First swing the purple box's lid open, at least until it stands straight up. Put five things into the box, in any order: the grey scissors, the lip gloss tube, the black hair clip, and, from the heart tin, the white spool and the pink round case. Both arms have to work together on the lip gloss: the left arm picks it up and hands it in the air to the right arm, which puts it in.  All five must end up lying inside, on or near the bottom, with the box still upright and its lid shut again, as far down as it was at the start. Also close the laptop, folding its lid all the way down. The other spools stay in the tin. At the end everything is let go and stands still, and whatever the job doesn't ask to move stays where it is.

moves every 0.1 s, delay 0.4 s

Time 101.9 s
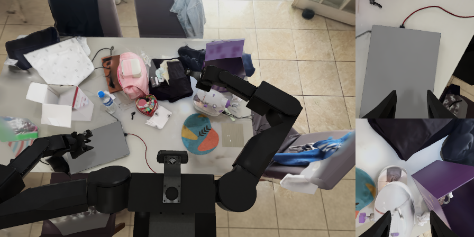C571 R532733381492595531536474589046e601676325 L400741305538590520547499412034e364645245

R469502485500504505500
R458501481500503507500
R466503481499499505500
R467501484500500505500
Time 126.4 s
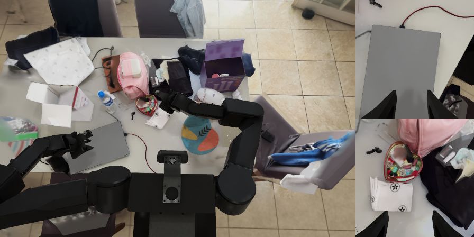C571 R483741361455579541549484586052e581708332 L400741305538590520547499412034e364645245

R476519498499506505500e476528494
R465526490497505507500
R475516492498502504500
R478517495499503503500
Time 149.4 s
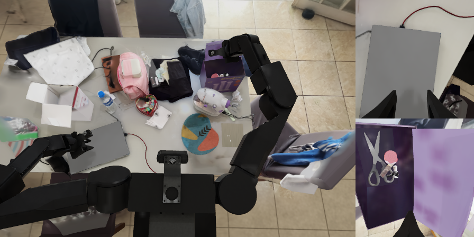C571 R561720414496591540488459591000e591664330 L400741305538590520547499412034e364645245

R502501526504503499500
R502505529505502499500
R500513525503502499500
R498518518502502499500
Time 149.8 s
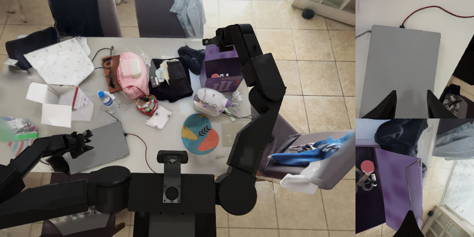C571 R552713425492587548487451586000e580660334 L400741305538590520547499412034e364645245

R505522508
R509525501498503498500
R506514492496501498500
R506505487496501499500
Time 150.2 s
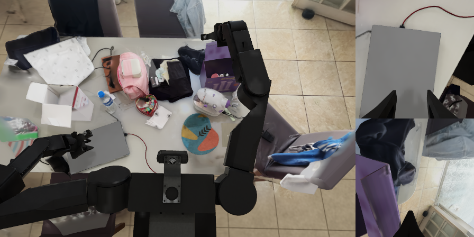C571 R551714435491584554487445583000e569660338 L400741305538590520547499412034e364645245

R505500489e518502496
R505499489497499500500
R504500489497499499500
R503499489497499499500
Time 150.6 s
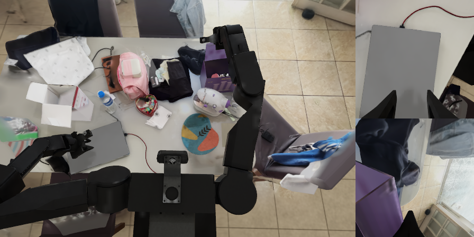C571 R552721435494585552488448584000e567664339 L400741305538590520547499412034e364645245

R503500490
R502500491498500499500
R503500491497500500500
R503500492
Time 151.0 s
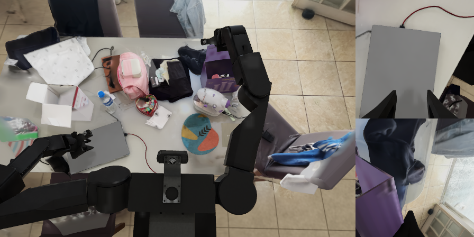C571 R553721431494587549488450586000e572663338 L400741305538590520547499412034e364645245

R502499494499500500500
R501499496
hold
hold
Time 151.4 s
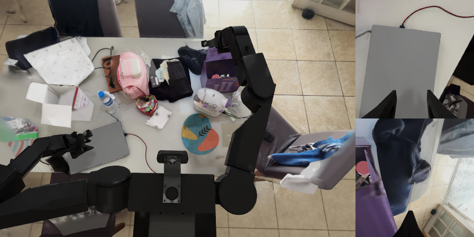C571 R554721428495589546488454588000e575663337 L400741305538590520547499412034e364645245

hold
R500500496
R502500492499500500500
R504501485497499500500
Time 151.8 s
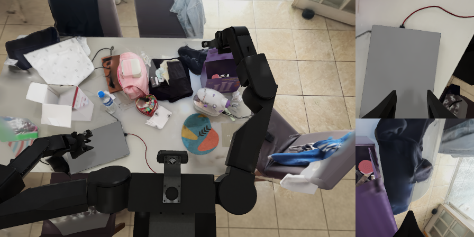C571 R554721427495589546488454588000e577664336 L400741305538590520547499412034e364645245

R504502480497499500500
R504505476497499500500
R504508473495499499500
R504512473495499499500
R502514474496498499500
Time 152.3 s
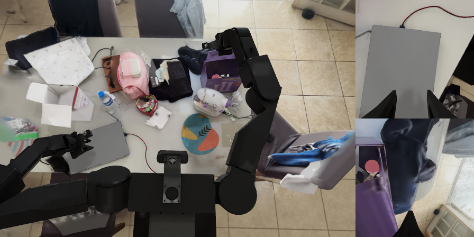C571 R555721423495590543488456589000e581664335 L400741305538590520547499412034e364645245

R503519474495498499500
R504522476495499499500
R503524481496499499500
R503524484497499498500
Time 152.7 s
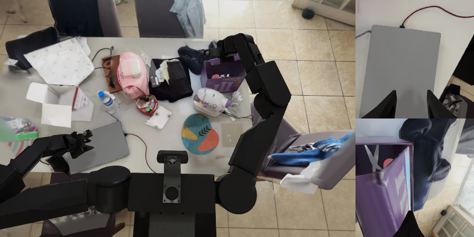C571 R556724412496593537488463592000e590668331 L400741305538590520547499412034e364645245

R503519489
R502516492
R503514494
R504514495
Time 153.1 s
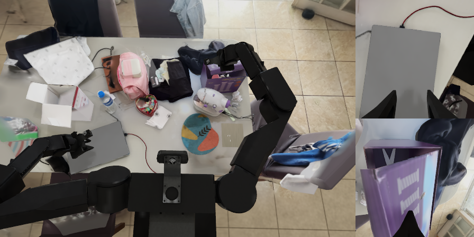C571 R557731404495595532488468594000e596672328 L400741305538590520547499412034e364645245

R503510496
R503508498
R503508498
R504511497
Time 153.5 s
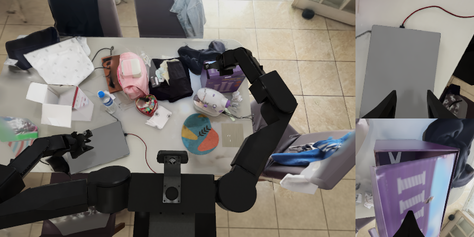C571 R557736402496595531487469594000e598675327 L400741305538590520547499412034e364645245

R503509498
R503508498
R502507499
R502507498
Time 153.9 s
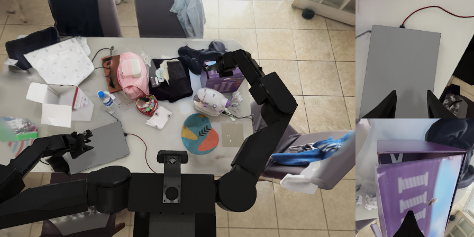C571 R557739401496595531487469594000e598676327 L400741305538590520547499412034e364645245

R503506498
R502506498
R502506498
R502506498
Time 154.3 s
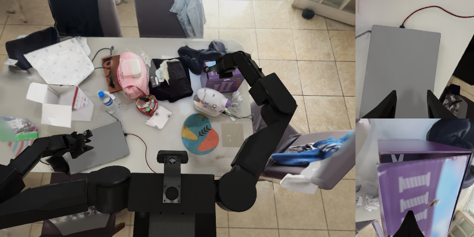C571 R557740401496595531487468594000e599677327 L400741305538590520547499412034e364645245

R503506498
R502505498
R503505498
R502504498
R502503499
R502501500
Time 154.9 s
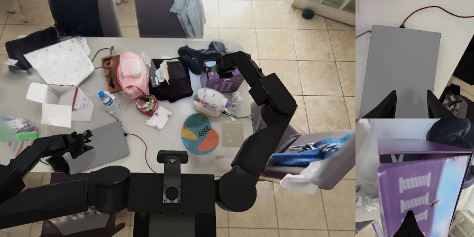C571 R557740401496595532487468594000e599677327 L400741305538590520547499412034e364645245

R502496501
R502492501
R501480500
R501470500
R501462492502500500530
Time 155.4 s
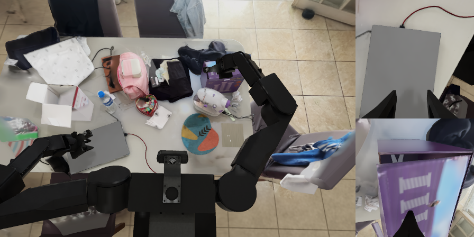C571 R557741401496595532487468594000e599677327 L400741305538590520547499412034e364645245

R502455485503501501530
R501456473504499500524
R499460466504498500505
R495471474503497500500
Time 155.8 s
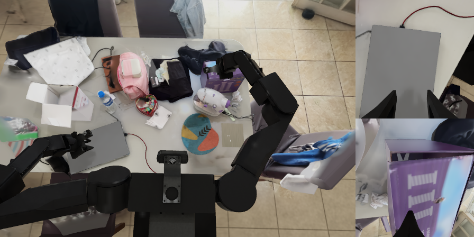C571 R557738398497596527487472595003e600675326 L400741305538590520547499412034e364645245

R496479487503498500500
R495484495e504497496
R496483496503499500500e504497496
R497482497503499502500
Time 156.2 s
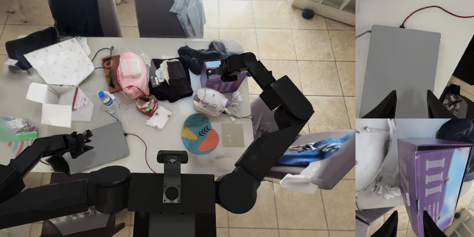C571 R559727387497596528488472595029e607669319 L400741305538590520547499412034e364645245

R497484499503499502500
R497485502503500501500
R496486504503500501500
R496486504502499502500
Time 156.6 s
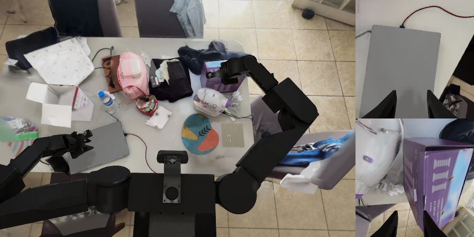C571 R558725383498596528487472595029e610668317 L400741305538590520547499412034e364645245

R496486504502499502500
R496486505503500502500
R497487505503500501500
R498491503
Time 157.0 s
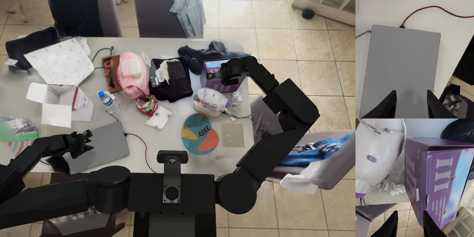C571 R558725382498596528487472595029e610668316 L400741305538590520547499412034e364645245

R499496502
R499498501
hold
hold
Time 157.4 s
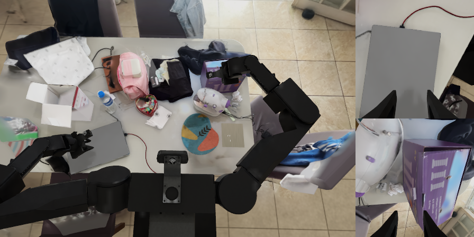C571 R558722382497595530487470595029e610667316 L400741305538590520547499412034e364645245

hold
hold
hold
L497502502501497500466
L494504503502494499466
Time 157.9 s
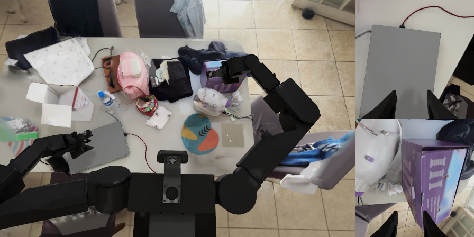C571 R558721383497595530487470594029e610667315 L400741305538590520547499412034e364645245

L489508504504489498480
L482510508505485498500
L478510508506483498500
L477510511507482498500
L477511509506482498500
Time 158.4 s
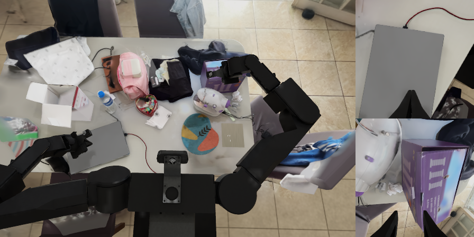C571 R558721383497595530487470594029e610667315 L399743306538589524552501415000e364645245

L477511509506482498500
L478513510506483498500
L480513510506483497500
L483514512507483496500
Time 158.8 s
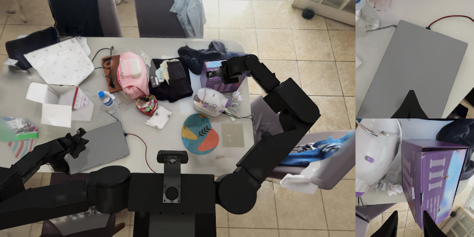C571 R558721383497595530487470594029e610667316 L392747311534585541571506429000e363646245

L483515511507484497500
L483515511506484497500
L483515511506483496500
L482515513507484497500
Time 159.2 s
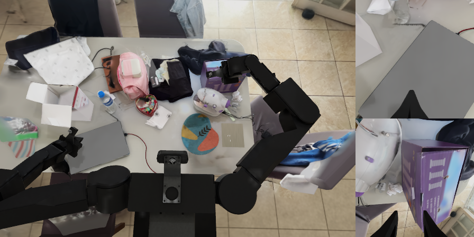C571 R557721383497595530487470594029e610667316 L383751315524579557586509451000e362648246

L482517514506484497500
L483521519506485497500
L484524523506487498500
L490520518504491498500
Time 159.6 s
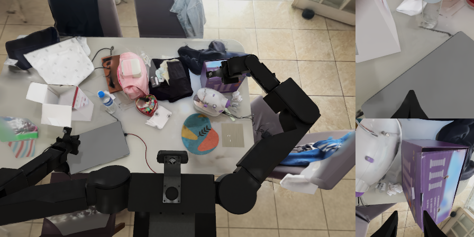C571 R557721383497595530487470594029e610667316 L376755320512572569596508474000e360654250

L490520518504492498500
L485523520504489498500
L486527520502491499500
L492524519502493499500
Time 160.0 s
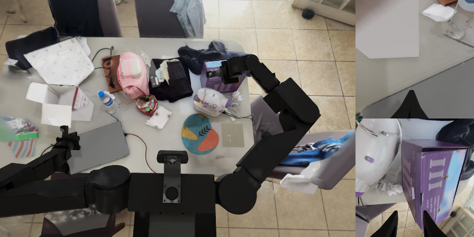C571 R557721383497595530487470594029e610667316 L369763326500565576600506495000e357663256

L489517516503493499500
L490513514503494499500
L491511512502495500500
L494509510502496500500
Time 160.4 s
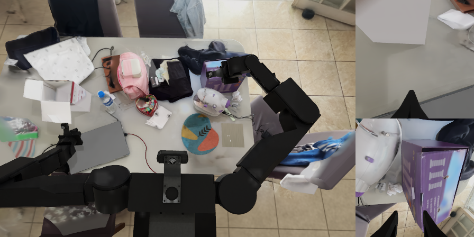C571 R557721383497595530487470594029e610667316 L365770333492562578600503509000e356672263

L496507509501497500500
L497506507501498500500
L497505508502497499500
L497506508501497499500
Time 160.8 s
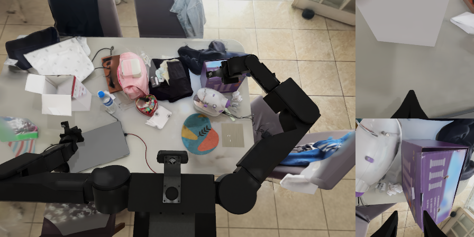C571 R557721383497595530487470594029e610667316 L362775338486559579599501517000e356677267

L498507508501498500500
L497505508502498500500
L498504505
L499502503
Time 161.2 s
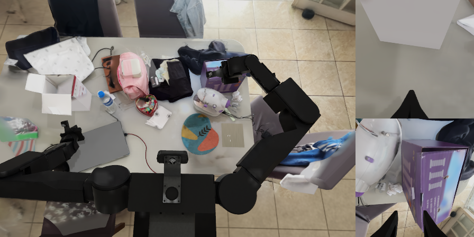C571 R557721383497595530487470594029e610667316 L360777339483558579598500521000e356680269

L500502502
L501502502
L501502502
L501502502
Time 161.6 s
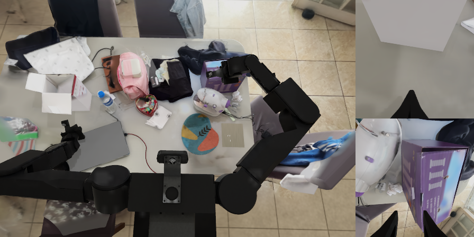C571 R557721383497595530487470594029e610667316 L359779341481557580597500522000e357682271

L501501502
hold
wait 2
L501498494500501501500
L502496488500501503500
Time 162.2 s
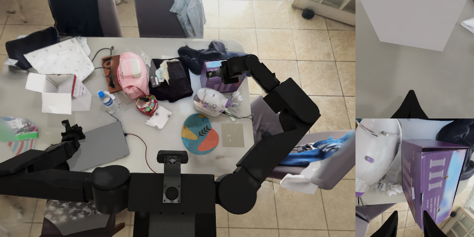C571 R557721383497595530487470594029e610667316 L360779341482557580597500523000e357682271

L504493474499503507500
L508491461499506509500
L505496466497503505500
L504493476497504507540
L504486482500507512540
L503483482500508515540
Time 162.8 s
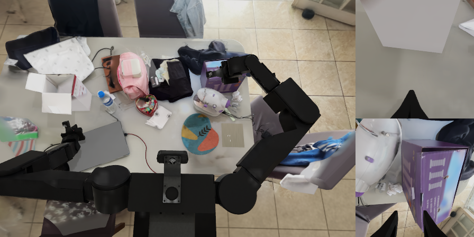C571 R557721383497595530487470594029e610667316 L360776338479553582598507520000e357681270

L498484483498508516535
L499483489499508516522
L498482489500508516511
L498484487499508516500
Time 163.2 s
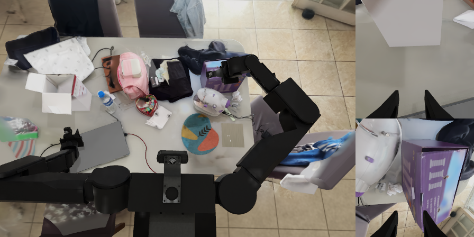C571 R557721383497595530487470594029e610667316 L361772331478549584597522513035e356677267

L496483487499508517500
L497483488499508516500
L497483488499507516500
L496483488499507517500
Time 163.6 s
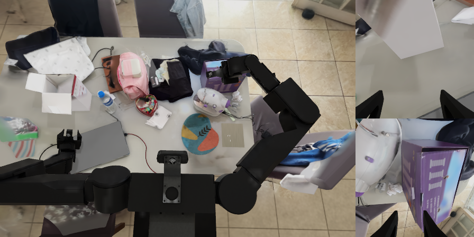C571 R557721383497595530487470594029e610667316 L359765330477542588589545502063e356674265

L496483488498507517500
L496482490499508517500
L495481492499508517500
L494481494499507517500
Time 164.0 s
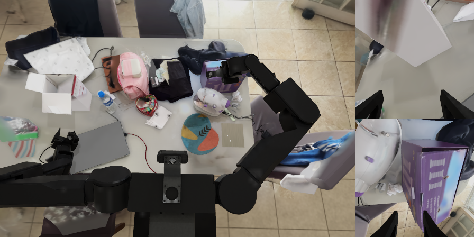C571 R557721383497595530487470594029e610667316 L358757328478534592575566494064e356672263

L492479496500507517500
L490477498501507518500
L489477498500507519500
L490478498500507519500
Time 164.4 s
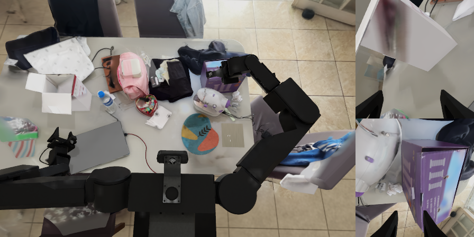C571 R557721383497595530487470594029e610667316 L358751326482529594556582486064e357668262

L489476498501507519500
L490478499500507519500
L490478499500506518500
L490482498500504514500e504485503
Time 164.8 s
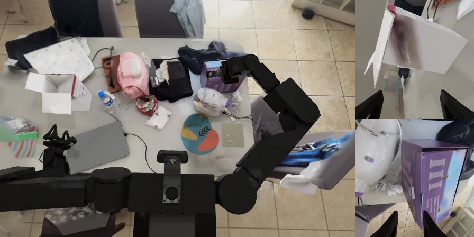C571 R557721383497595530487470594029e610667316 L358743327488523597533593482064e357664261

L492487498500503510500e503488504
L496495497499503506500
L496495498
L497497498
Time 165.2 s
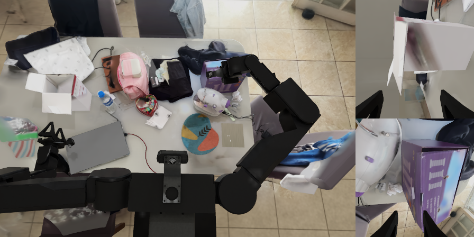C571 R557721383497595530487470594029e610667316 L356735328493518598509598483064e358659260

L498497498
L498497498
L498497498
L498498498
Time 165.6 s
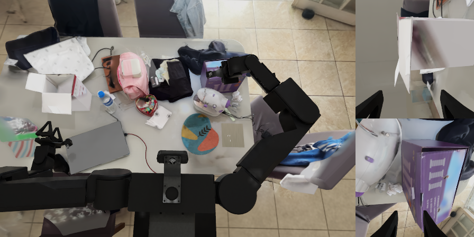C571 R557721383497595530487470594029e610667316 L355733328494517598502599483064e359658261

hold
hold
hold
L500500503502500500476
L499501506505500501476
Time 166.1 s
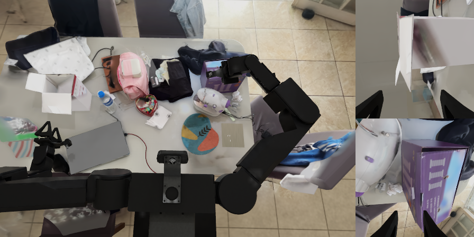C571 R557721383497595530487470594029e610667316 L354733327494517598502598483064e359657261

L499505514510501501487
L501510521514503500500
L502512526516503501500
L499508527518502502500
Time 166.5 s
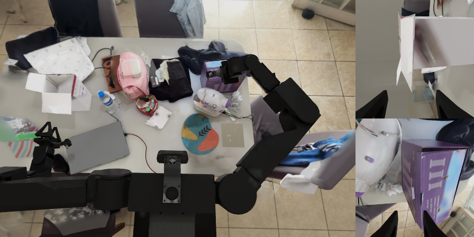C571 R557721383497595530487470594029e610667316 L354732328494515599500599485046e359658261

L497505526515501501500
L498505526512501501500
L498499524508501501500
L498497522504500500500
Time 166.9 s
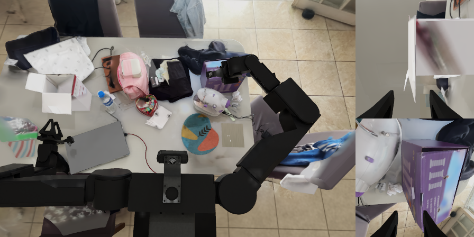C571 R557721383497595530487470594029e610667316 L354734334497497600498600503039e357670265

L499496516503499499500
L500495514503499499500
L502499514
L503498514
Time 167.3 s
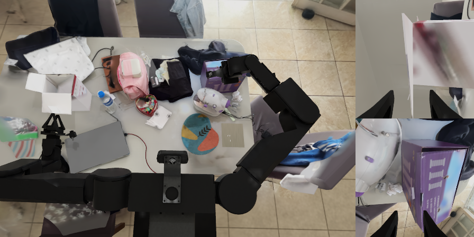C571 R557721383497595530487470594029e610667316 L353735342500484599496599516039e356681268

L503498513
L504499510
L504498510
L504498511
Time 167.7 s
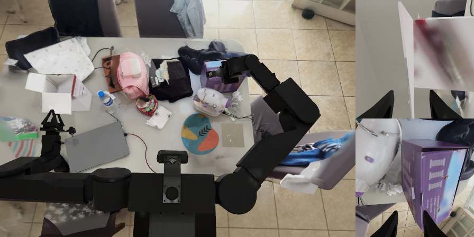C571 R557721383497595530487470594029e610667316 L352734346499484599495599516039e356681268

L504498510
L504499507
L505501505
L504500505
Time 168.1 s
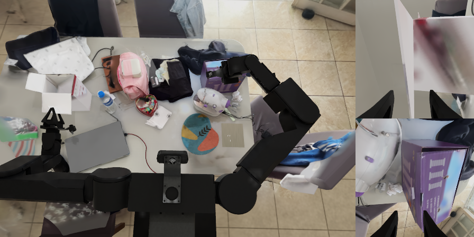C571 R557721383497595530487470594029e610667316 L352734349499484599495599516039e356681268

L505500505
L504500505
L503501504
L501500502
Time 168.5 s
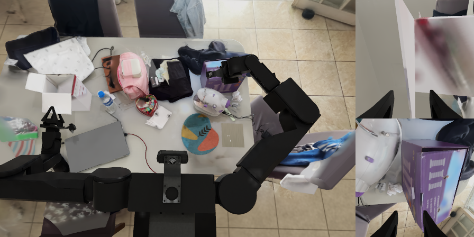C571 R557721383497595530487470594029e610667316 L352733349499483599495598517039e356682269

hold
hold
hold
hold
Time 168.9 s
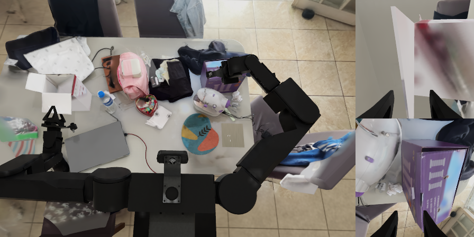C571 R557721383497595530487470594029e610667316 L353734351499482598496598518039e356682269

L500500500500500500495
L500500500500500500495
L500500500500500500495
L500500500500500500495
L500500500500500500495
L500500500500500500495
L500500500500500500495
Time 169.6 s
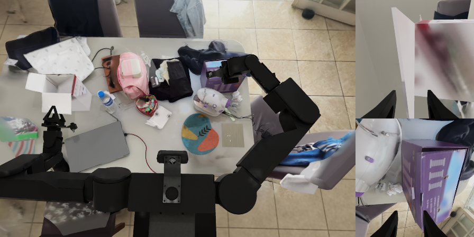C571 R557721383497595530487470594029e610667316 L353733351499482598496598518034e356682269

L500500500500500500495
L500500500500500500495
L500500500500500500495
L500500500500500500495
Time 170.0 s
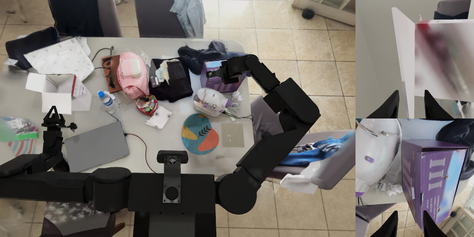C571 R557721383497595530487470594029e610667316 L353733351499482598496598518027e356682269

L500500500500500500495
L500500500500500500495
L500500500500500500495
L500500500500500500495
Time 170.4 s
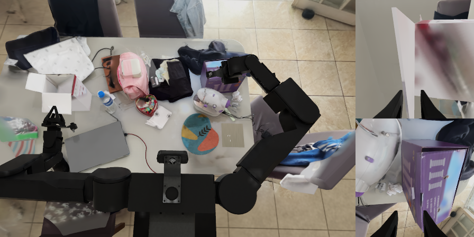C571 R557721383497595530487470594029e610667316 L353733351499482598496598518019e356682269

L500500500500500500495
L500500500500500500495
L500500500500500500495
hold
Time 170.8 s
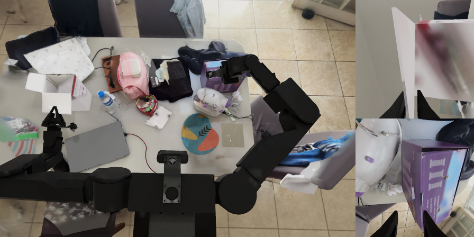C571 R557721383497595530487470594029e610667316 L353733351499482598496598518011e356682269

hold
hold
L500500498500501500508
L500500496
